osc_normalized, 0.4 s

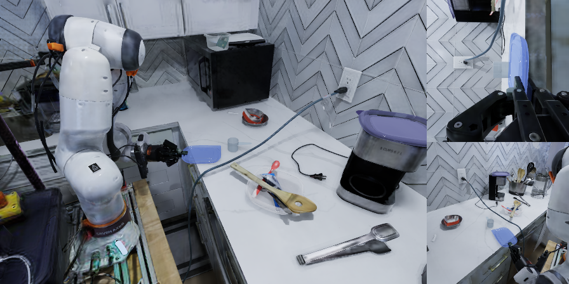R 313 140 9, 85 -52 -1, -1 0 -100, 10. Camera 125 -547 544, 35 75 -56, 89 -45 -4

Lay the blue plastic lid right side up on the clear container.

[0.138, 0.188, 0.325, 0.139, 0.072, -0.003, 1.00]
